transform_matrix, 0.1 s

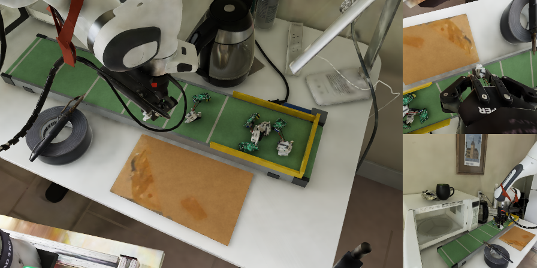R 414 -176 101, -9 14 -99, 45 89 8, 31. Camera -52 -413 818, 51 12 -85, 23 -97 0
matrix: -0.891 0.445 -0.089 0.414 0.432 0.892 0.135 -0.176 0.139 0.082 -0.987 0.101; gripper: 0.031

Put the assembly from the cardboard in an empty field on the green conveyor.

matrix: -0.852 0.514 -0.101 0.451 0.494 0.852 0.172 -0.162 0.175 0.096 -0.980 0.094; gripper: 0.000
